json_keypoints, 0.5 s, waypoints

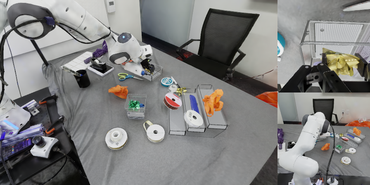R 799 -81 51, 52 11 -85, -21 98 0, 52. Camera 301 -730 599, 38 63 -68, 81 -58 -8
{"arm": {"points": [736.8, -94.9, 152.4, 806.5, -116.6, 50.5, 791.1, -45.8, 50.7]}}

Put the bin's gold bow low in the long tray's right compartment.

{"arm": {"points": [740.0, -100.4, 146.2, 806.8, -102.9, 45.2, 800.4, -71.5, 45.3]}}
